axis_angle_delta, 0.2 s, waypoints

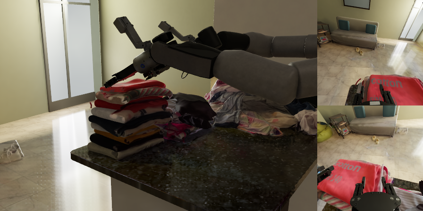R 697 -113 252, 85 -4 -53, -15 -98 -16, 47. L 776 58 250, 79 -38 -48, -36 -92 13, 47. Camera 372 1028 443, 24 -94 -26, -97 -25 0

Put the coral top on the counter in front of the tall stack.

right position: 0.9 -0.3 -1.7; rotation: 0.32 0.54 0.78 0.2; gripper: 4.8
left position: 1.0 -0.5 -1.8; rotation: 0.78 0.61 0.15 0.4; gripper: 4.7
